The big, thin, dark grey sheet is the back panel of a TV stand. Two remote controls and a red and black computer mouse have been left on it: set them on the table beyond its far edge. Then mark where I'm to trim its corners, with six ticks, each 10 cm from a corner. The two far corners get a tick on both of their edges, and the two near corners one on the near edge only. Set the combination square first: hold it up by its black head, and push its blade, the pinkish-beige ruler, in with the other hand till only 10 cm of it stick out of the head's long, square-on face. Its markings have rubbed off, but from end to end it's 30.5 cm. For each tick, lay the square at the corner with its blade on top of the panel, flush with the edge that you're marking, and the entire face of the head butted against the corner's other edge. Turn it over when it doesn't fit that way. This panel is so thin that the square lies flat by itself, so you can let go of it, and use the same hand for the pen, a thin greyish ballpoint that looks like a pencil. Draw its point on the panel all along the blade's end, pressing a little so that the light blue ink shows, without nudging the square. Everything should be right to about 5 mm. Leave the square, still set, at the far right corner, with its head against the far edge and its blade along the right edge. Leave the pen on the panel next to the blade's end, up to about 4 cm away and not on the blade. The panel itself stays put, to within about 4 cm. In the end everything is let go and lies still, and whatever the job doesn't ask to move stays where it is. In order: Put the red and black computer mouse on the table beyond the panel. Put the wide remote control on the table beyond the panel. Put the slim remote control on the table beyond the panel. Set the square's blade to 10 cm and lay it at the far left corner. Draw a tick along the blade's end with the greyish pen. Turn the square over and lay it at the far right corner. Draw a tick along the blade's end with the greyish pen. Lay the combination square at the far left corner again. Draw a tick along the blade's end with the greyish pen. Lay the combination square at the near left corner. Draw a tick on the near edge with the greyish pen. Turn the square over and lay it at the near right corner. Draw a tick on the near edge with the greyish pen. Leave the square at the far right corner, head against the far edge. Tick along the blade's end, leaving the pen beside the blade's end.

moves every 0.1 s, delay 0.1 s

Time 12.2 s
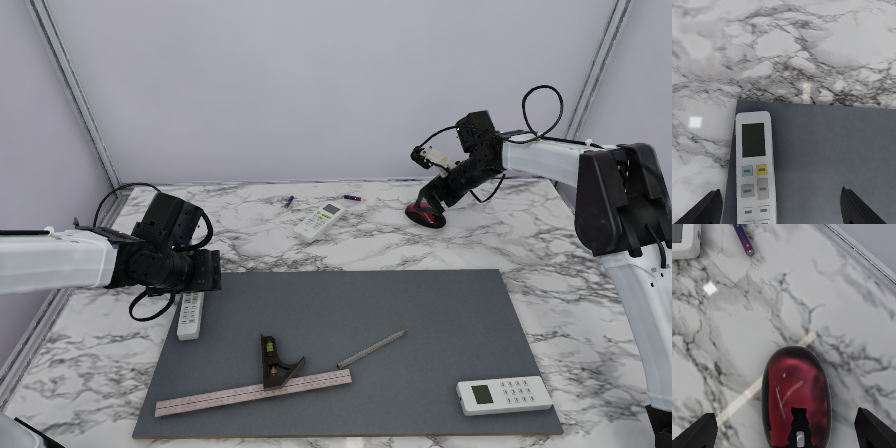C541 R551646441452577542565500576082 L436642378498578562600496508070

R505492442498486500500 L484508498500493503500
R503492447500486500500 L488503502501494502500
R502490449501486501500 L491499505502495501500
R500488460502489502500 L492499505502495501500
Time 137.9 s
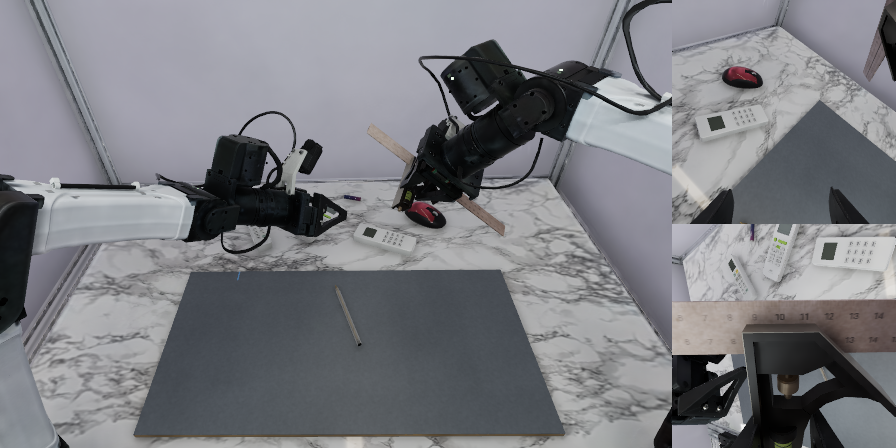C541 R529600382452580535582555486028 L499615389580544541556470423056

R520567479478486465490 L493527487507525518500
R524568477478486463490 L492528486506526516500
R527569476478487462490 L491529485506527514500
R530568474478487461490 L491528485506528513500
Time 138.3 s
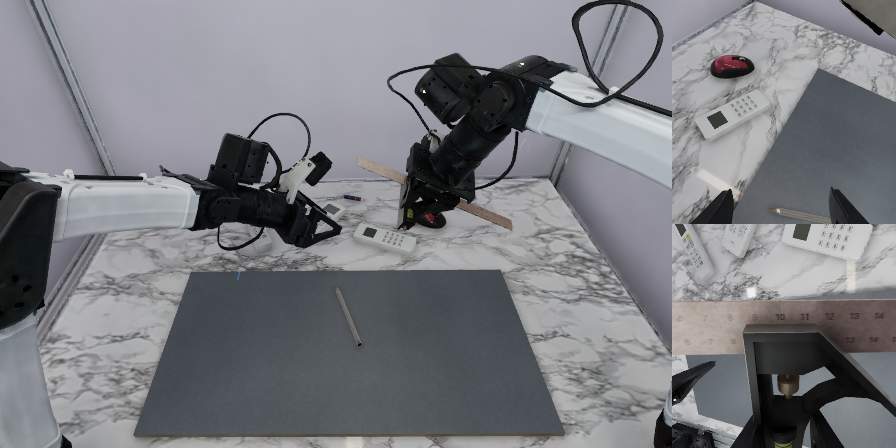C541 R531610382466591523593536493028 L497621389581550529540487409056

R534571470479489464490 L492526483505527510500
R531560470481492470490 L494518482502521508500
R535562466481493471490 L494516481501520506500
R535559467482495473490 L495512482499516505500
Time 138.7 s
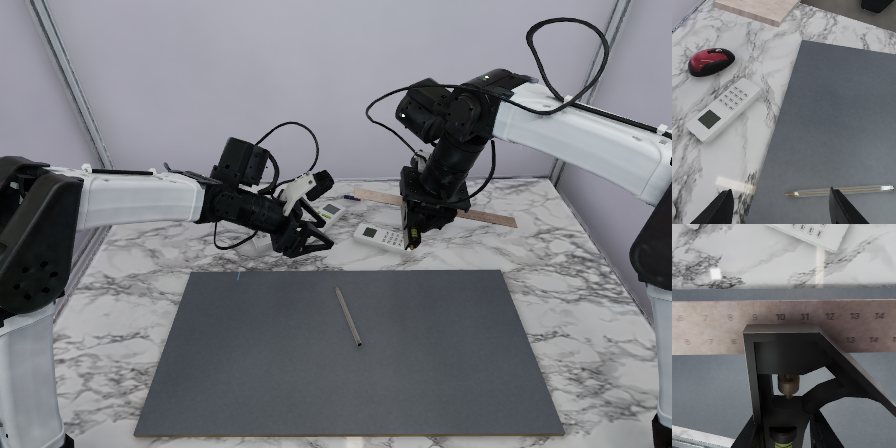C541 R533618382477596516597523500028 L495627388582554517521500402056

R533557468482496474490 L496509485497512504500
R534562468483498476490 L495510486496511504500
R533567470485499479490 L494511485496512503500
R532564470485500479490 L495508486495510503500
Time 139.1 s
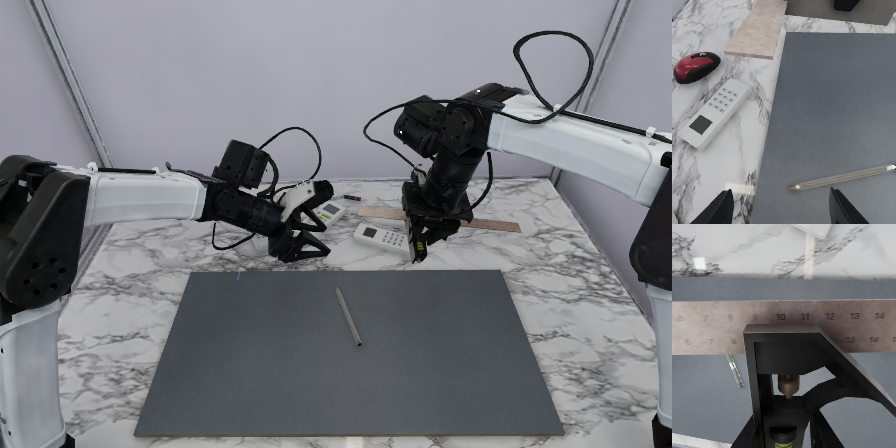C541 R536625380483598513599517502028 L495629388583555513511505401056

R531553470486500481490 L500510486493507503500
R526538475489500483490 L508510485492504503500
R524533478490500485490 L519514486491503502500
R527530475489501483490 L525518486491503502500
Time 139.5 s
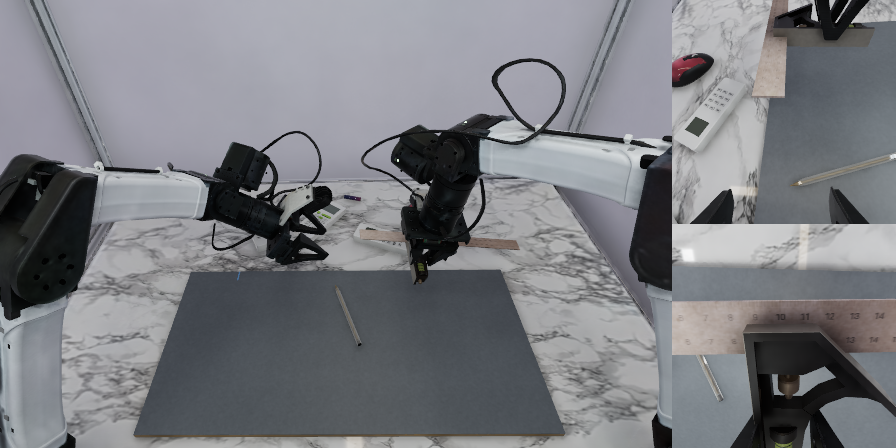C541 R537635379485598511599515503028 L494631388583555510506508400056

R529528472488501482490 L525515488492502502500
R530526471487501482490 L524512489492501502500
R531526470487501482490 L520508492493499502500
R531526470486501482490 L518506495494498502500
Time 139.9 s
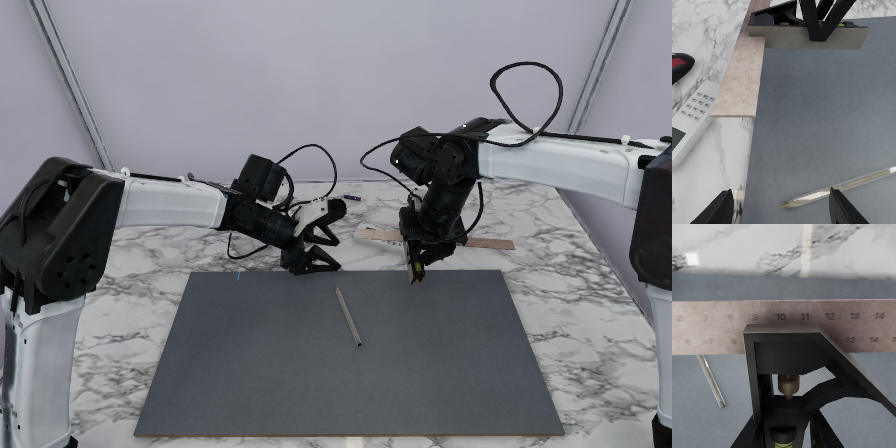C541 R536636380484598512599515503028 L501637387583555506503506400056

R530524470486501482490 L516508493493498502500
R525519473488501485490 L514508493493498503500
R521515476489501487490 L511506493493498503500
R518514478489501489490 L510505493493499503500
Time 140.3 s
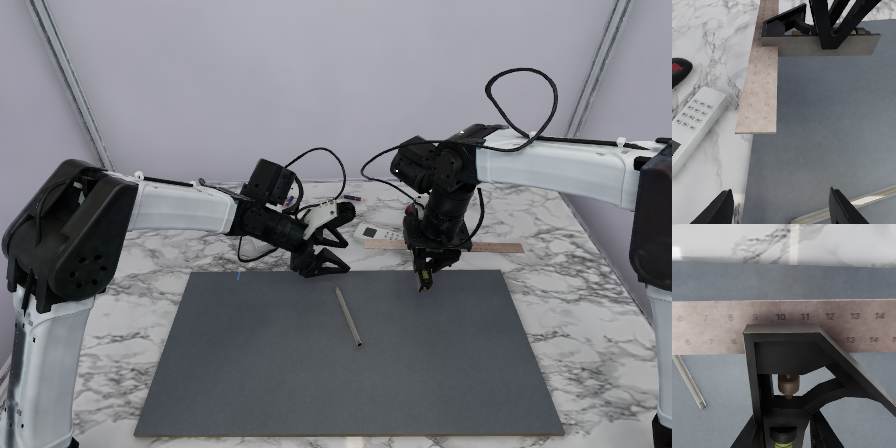C541 R540638378491599510600508503028 L504639387584554506503507400056

R516511482490501491490 L510505493493499503500
R514507486492501493490 L511506493492499503500
R511502489494501495490 L511507492492499503500
R508499492496501497490 L509506491492499504500
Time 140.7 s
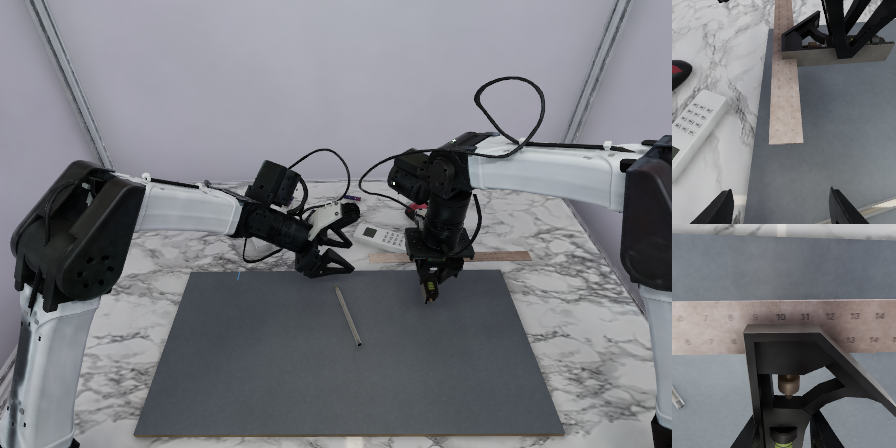C541 R542642374498600503600502502028 L506639388584554507503507400056

R506498495498501498490 L507504491492499504500
R503498497 L505502491493498504500
R502498499 L504503491492498503500
R501498500 L503504490492499504500
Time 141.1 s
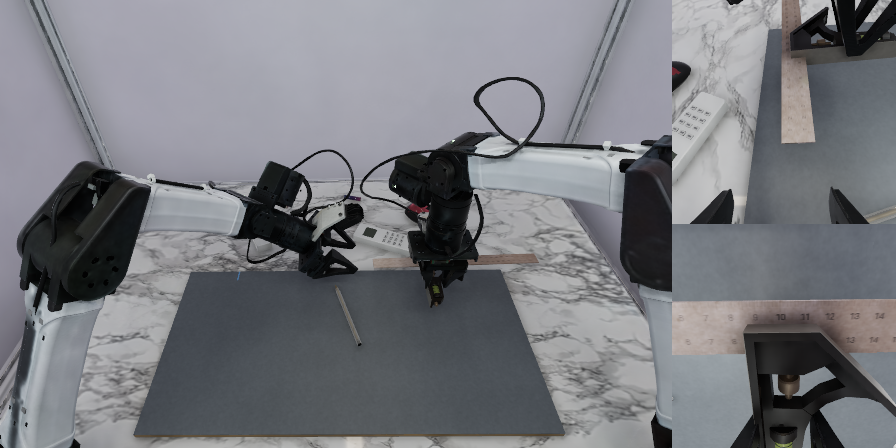C541 R544642372500600501600500502028 L508640388584554507503507400056

R500498501 L503504490492499504500
R500498501 L502504490493499504500
L500505491493499504500
L496507493494499504500
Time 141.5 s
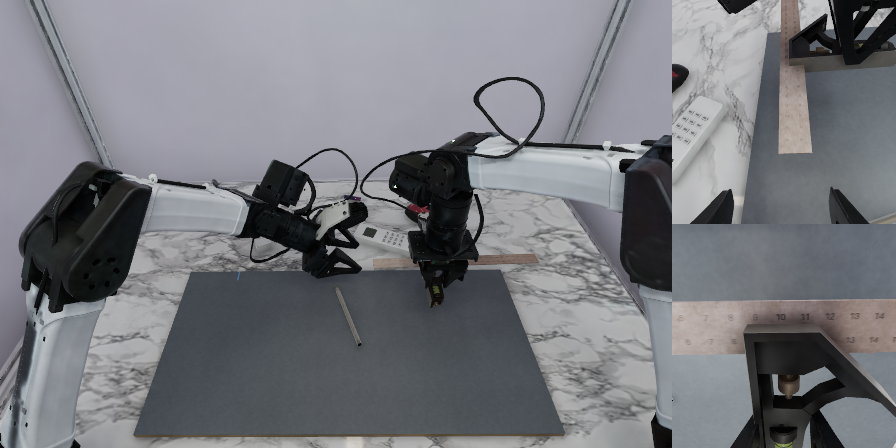C541 R544642372500600501600500502028 L509639387584555506504505400056

L495505496495499503500
L497503498
hold
hold
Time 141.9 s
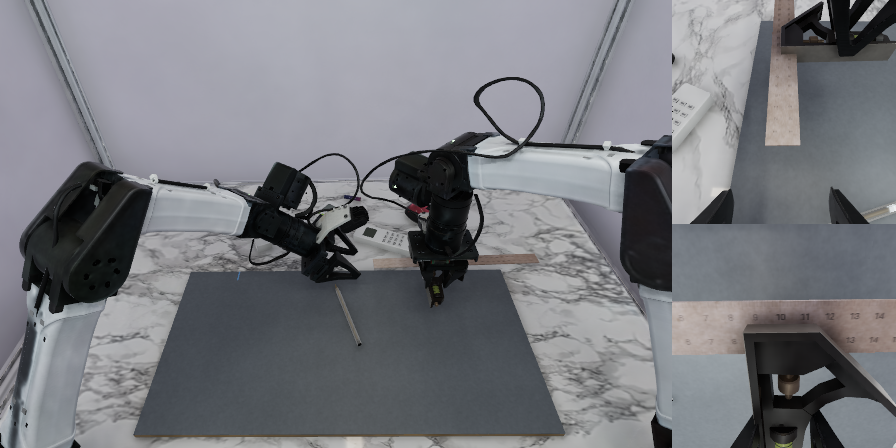C541 R544642372500600501600500502028 L508641385582558504505500400056

L500499502
hold
hold
hold
hold
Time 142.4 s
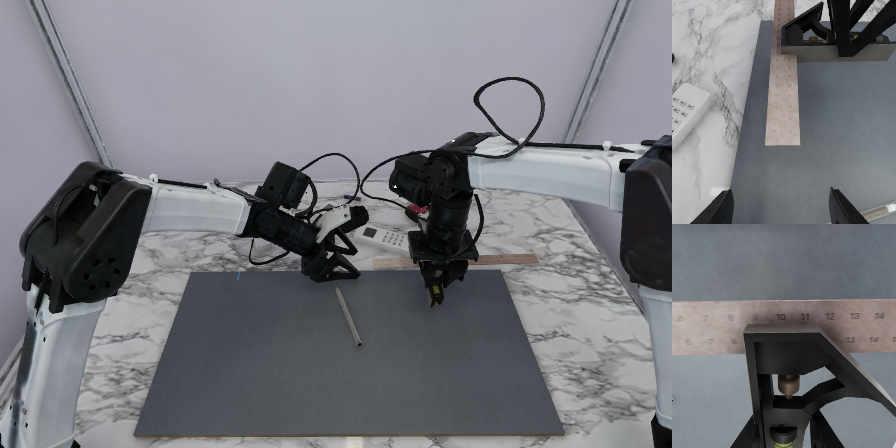C541 R544642372500600501600500502028 L509641385582558504505500400056

hold
L504500500
L508501500
L515501501501501499500
L520501500
L519500499
L518499499
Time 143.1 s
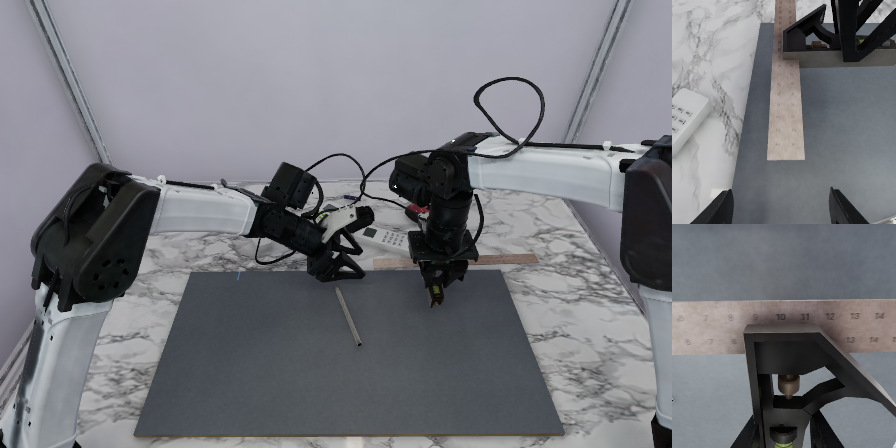C541 R544642372500600501600500502028 L513642385582558503503500400056

L515498501
L514498502
L513499501
L511500500501500499500
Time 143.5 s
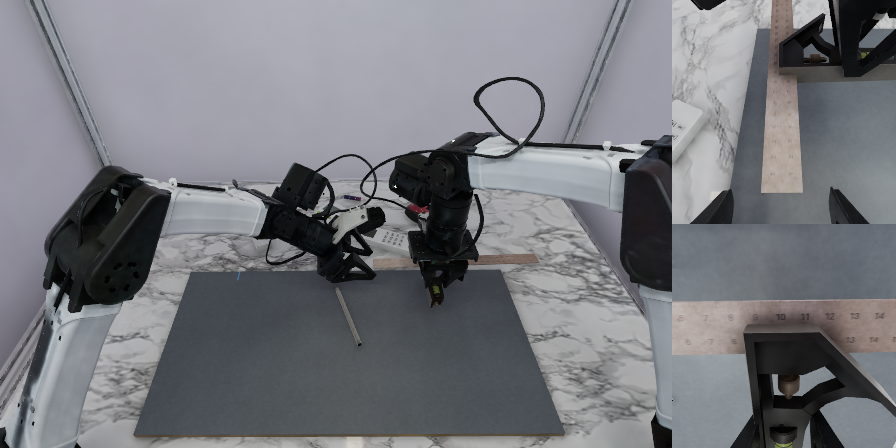C541 R544642372500600501600500502028 L516642385582558503503500400056

L511499501
L511498501
L511498502
L508498501
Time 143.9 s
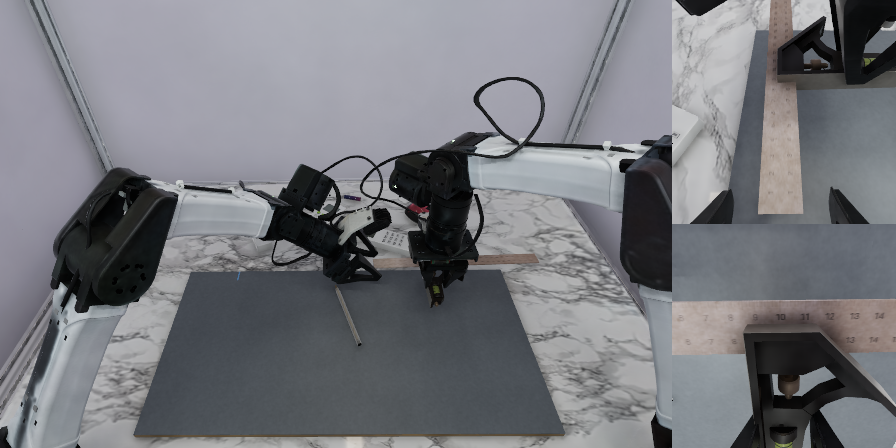C541 R544642372500600501600500502028 L519642385582557502503500400056

L505498501
L503498500
L503498501
L503498501
L503498501
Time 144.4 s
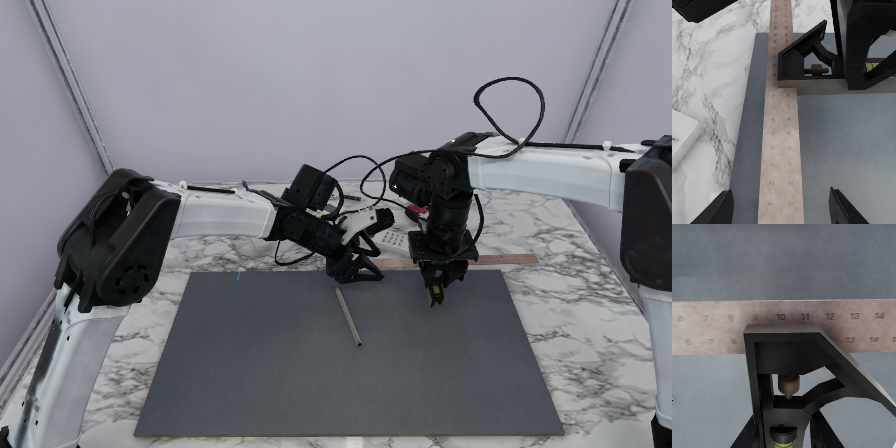C541 R544642372500600501600500502028 L519642385582557503503500400056

L503498500
L502499500
hold
hold
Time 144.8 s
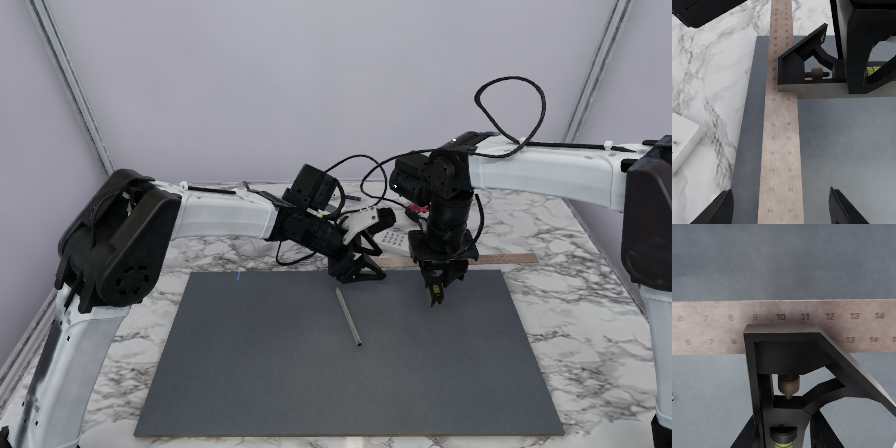C541 R544642372500600501600500502028 L520642385582557503503501400056

hold
hold
L499500500499500501460
L499501500499500501460
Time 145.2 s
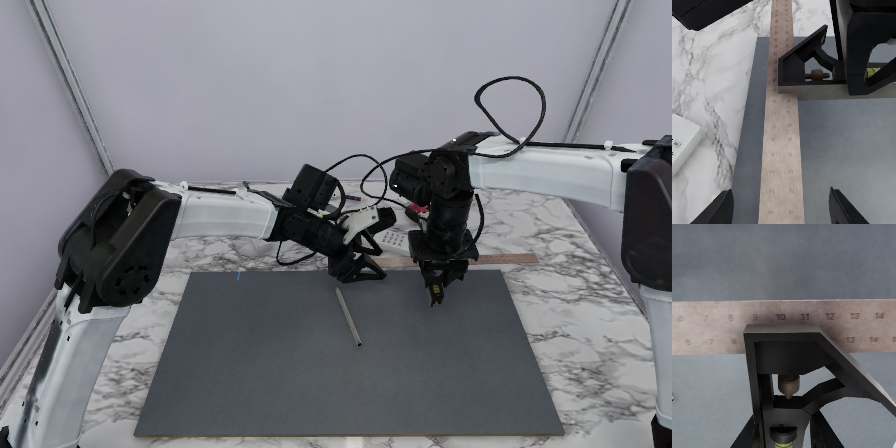C541 R544642372500600501600500502028 L520642385582557503503501400042

L497501501499500501460
L494502501499500501477
L491502501499500501477
L489502500499500501477
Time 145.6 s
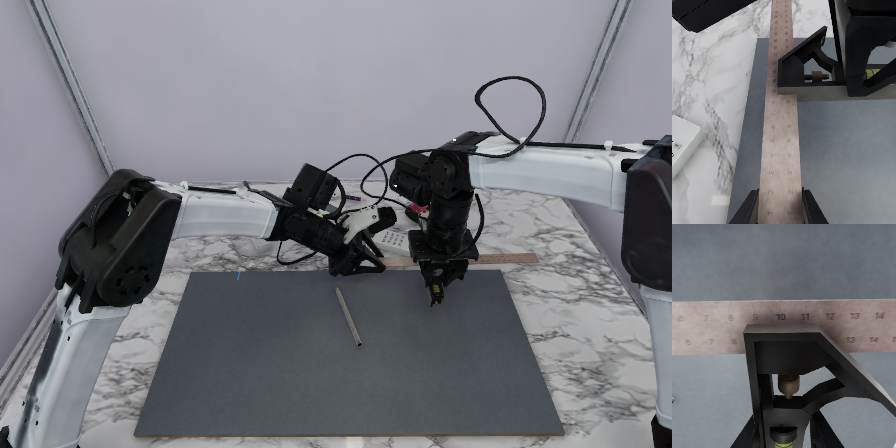C541 R544641373500600501600500501028 L521641385583556503503501400023

L488502499
L487502499
L485502499
L485502498
L485502498
L485502498
L485502498
L485502498
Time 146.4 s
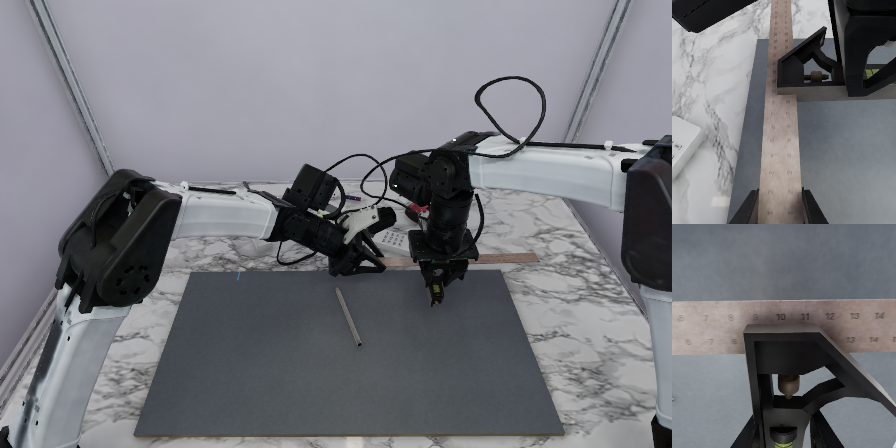C541 R544641373500600501600500501028 L520641385583556503503501400023

L486502499
L489502499
L493502499
R501500498 L495502499
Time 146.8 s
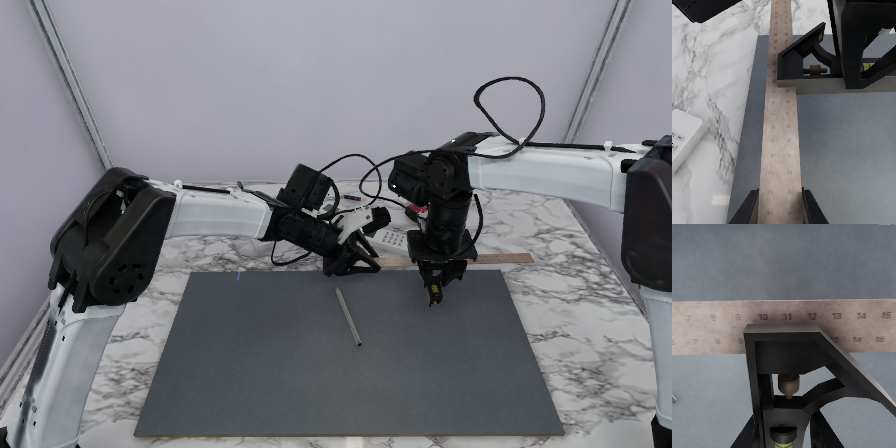C541 R543641373500600502600500501028 L518641385583556503503501400024

R501500498 L498502498
R501500498 L499502498
R502500498 L500502499
R502500498 L500502499
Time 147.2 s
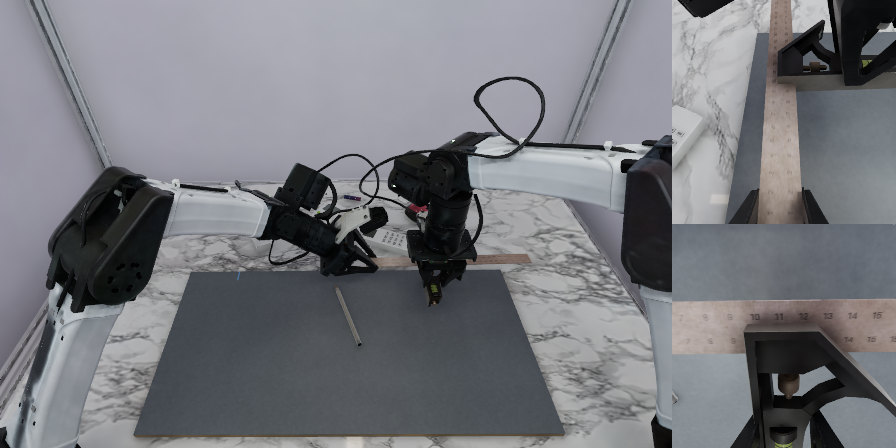C541 R543641373499600502600501501028 L517641385582557503503500400024

L500502499
L500502499
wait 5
L499501500
L498501500
L498501500
L498501500
L498501500
L498501500
L498501500
hold
hold
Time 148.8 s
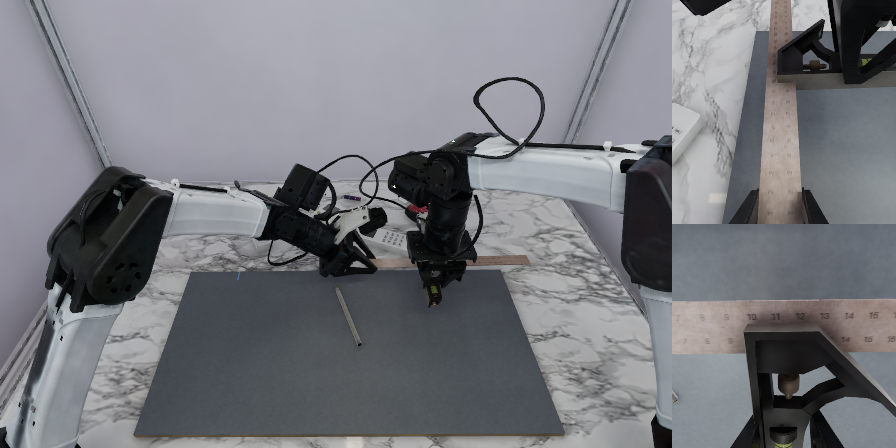C541 R543642372499600501600501501028 L516642385582557502503500400024

hold
hold
hold
L498501500
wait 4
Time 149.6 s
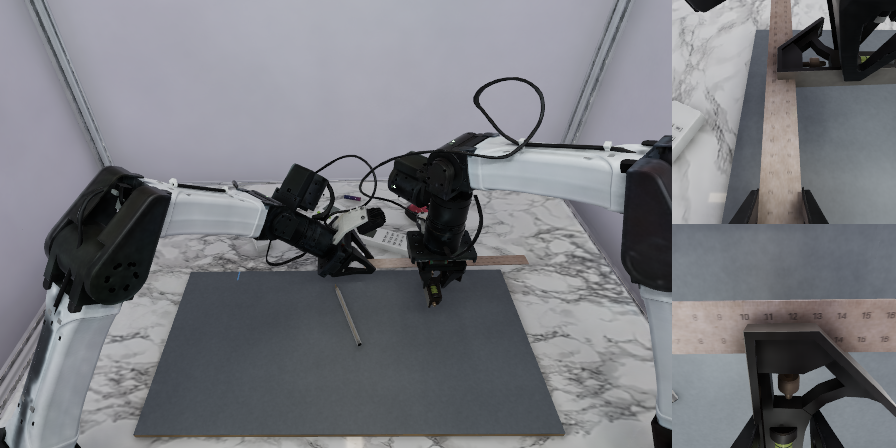C541 R543642372499600501600501501028 L516642385582557502503500400024

hold
L501500501501500500533
L500501501501500500533
L489501501501500500530
R496501502500502502490 L483493503501500497500
R498505506501503504490 L474488503502499497500
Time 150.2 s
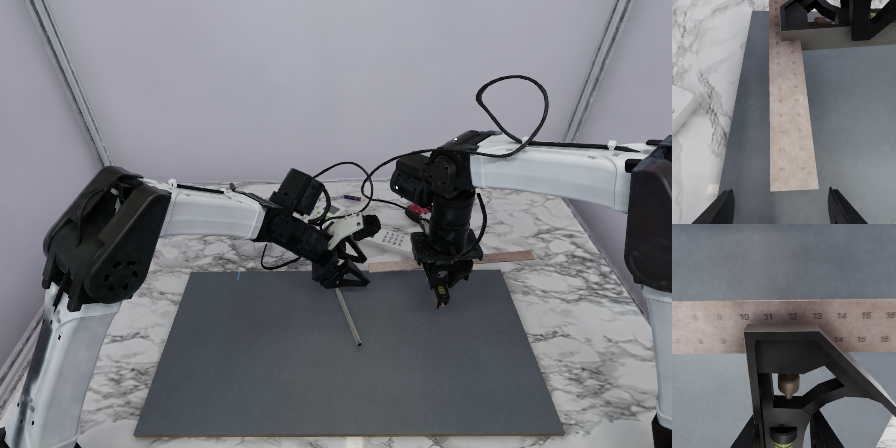C541 R546640371503600500600497505028 L511647384579561501503498400055

R504506508501504504490 L468479504502497498500
R510507509501504504490 L468470504503497497500
R523507512501504503490 L470467503503495500500
R532506514501503504490 L470471502502493503500
